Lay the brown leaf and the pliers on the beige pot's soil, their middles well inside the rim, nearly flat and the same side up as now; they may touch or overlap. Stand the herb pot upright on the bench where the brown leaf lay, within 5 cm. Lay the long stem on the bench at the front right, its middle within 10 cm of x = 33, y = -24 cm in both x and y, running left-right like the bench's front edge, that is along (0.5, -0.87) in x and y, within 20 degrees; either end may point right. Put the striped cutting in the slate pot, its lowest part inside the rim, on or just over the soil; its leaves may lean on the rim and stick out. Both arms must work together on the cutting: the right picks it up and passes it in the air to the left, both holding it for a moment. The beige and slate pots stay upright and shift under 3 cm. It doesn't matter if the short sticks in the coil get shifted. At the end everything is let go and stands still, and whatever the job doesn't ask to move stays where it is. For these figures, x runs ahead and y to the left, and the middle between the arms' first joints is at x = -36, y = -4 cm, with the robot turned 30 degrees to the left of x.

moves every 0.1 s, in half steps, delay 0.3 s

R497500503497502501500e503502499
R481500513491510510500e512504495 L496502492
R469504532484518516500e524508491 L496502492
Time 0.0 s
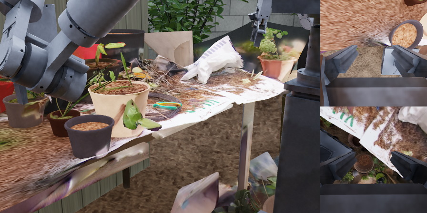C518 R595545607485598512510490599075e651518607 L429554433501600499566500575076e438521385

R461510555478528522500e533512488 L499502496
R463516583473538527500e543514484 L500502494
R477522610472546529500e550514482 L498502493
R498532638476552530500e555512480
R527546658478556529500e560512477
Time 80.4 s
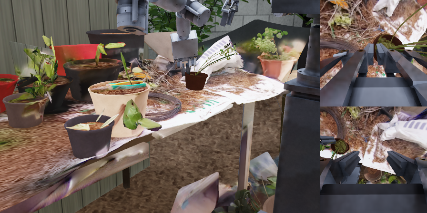C518 R567525626477597512547500588062e621506609 L522568584509576564599487502007e480488460

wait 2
L499528502e513514498
L499576502e536540493
L501584498e540544492
L506544496e521524494
L505510497
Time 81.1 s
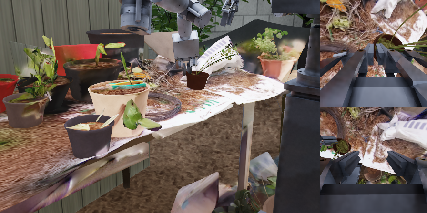C518 R567525626477597512547500588062e621506609 L522571586509575566599487501007e482488461

hold
hold
hold
L498502499
L500504500
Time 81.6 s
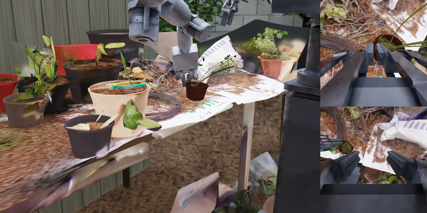C518 R567525626477597512547500588062e621506609 L522580585509575565599487502007e487494460

L500504500
hold
L500504500
L500506500
L500500500
L500500500
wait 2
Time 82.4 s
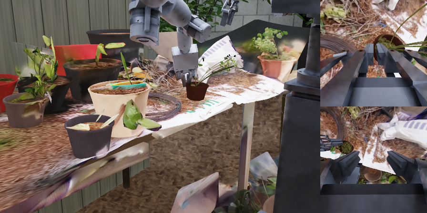C518 R567525626477597512547500588062e621506609 L523580586509575566599486502007e487494460

L500502500500500500519
L500500500500500500519
L501500498500500500516
hold
hold
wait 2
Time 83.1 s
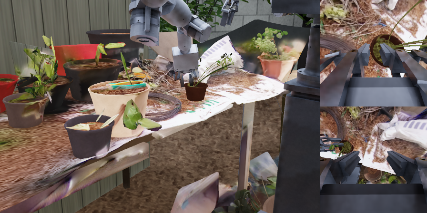C518 R567525626477597512547500588062e621506609 L523580586509575565599487501024e487494460

L499488489
L497476478
L486450470500500500506
L478430464500500500506
L470418469501500503515
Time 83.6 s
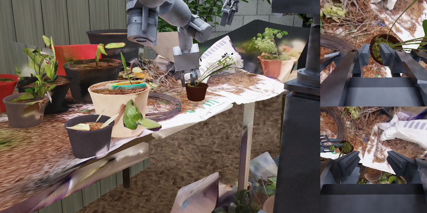C518 R567525626477597512547500588062e621506609 L524579584510575565599486501024e484493459

L468418475501500503513
L476434484500500500513e455456496
L482454490500500500507e469464498
L491478495
L496494499
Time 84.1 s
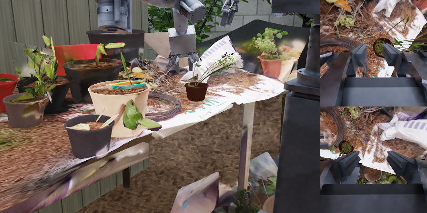C518 R567525626477597512547500588062e621506609 L519561576510575565599486501039e468487456

hold
hold
hold
hold
hold
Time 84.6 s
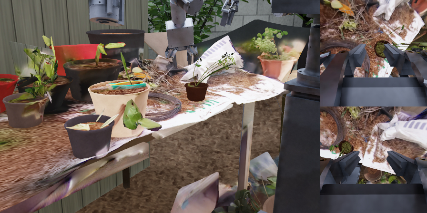C518 R567525626477597512547500588062e621506609 L517557575510575565599486501043e464482456

hold
hold
hold
hold
hold
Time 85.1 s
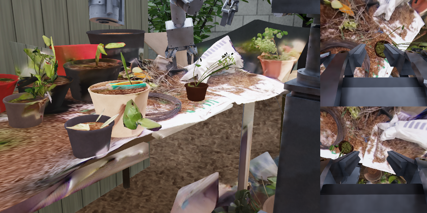C518 R567525626477597512547500588062e621506609 L517557575510575565599486501043e464482456

hold
hold
hold
hold
hold
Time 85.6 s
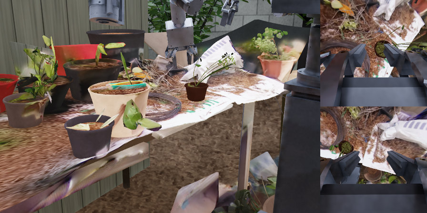C518 R567525626477597512547500588062e621506609 L517557575510575565599486501043e464482456

done
